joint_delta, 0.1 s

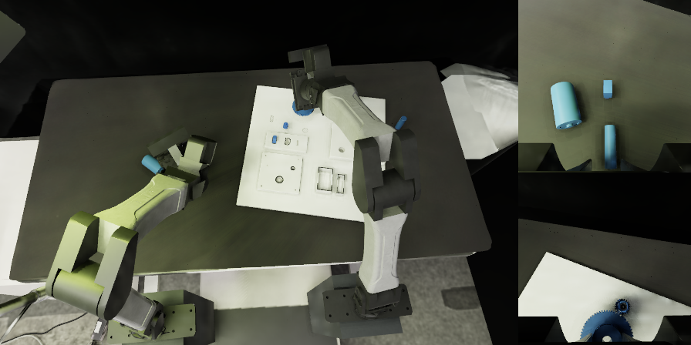R joints 9 124 96 -23 0 0, 529 -171 59, 64 9 -76, 15 -99 0, 30. L joints -25 97 52 -13 -37 -44, 359 167 32, 64 37 -68, 49 -87 -1, 32. Camera -20 -8 877, 40 -2 -92, -9 -100 -1

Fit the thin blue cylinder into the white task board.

R499514506499498500470 L510517502535507516501
